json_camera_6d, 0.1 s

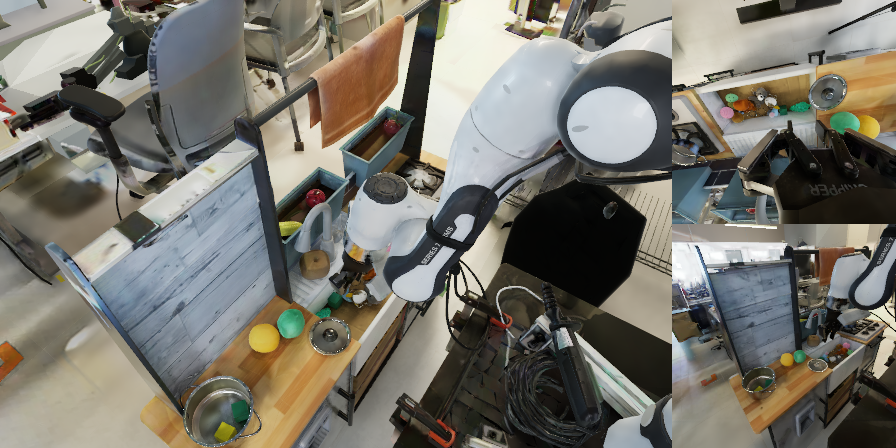R 31 132 983, -15 56 82, -70 53 -48, 42. Camera 933, 0 -67 -74
{"arm": {"position": [0.031, 0.132, 0.983], "rotation": [0.698, 0.643, -0.314, -0.701, 0.525, -0.482], "gripper": 0.042}}

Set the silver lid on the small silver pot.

{"arm": {"position": [0.004, 0.165, 0.955], "rotation": [0.642, 0.689, -0.336, -0.754, 0.489, -0.440], "gripper": 0.042}}
